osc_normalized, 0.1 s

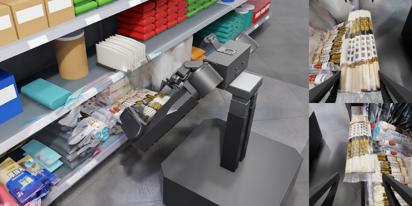R 528 -126 224, 21 79 -58, 94 -1 33, 80. L 537 95 194, 21 -79 -58, -94 0 -33, 68. Base. Camera -407 1289 1325, 48 -67 -56, -81 -58 0

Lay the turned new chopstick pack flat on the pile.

[0.002, 0.000, 0.002, 0.000, 0.000, 0.000, -0.61, 0.010, -0.007, 0.010, -0.005, -0.009, -0.002, 0.47, 0.000, 0.000, 0.000]
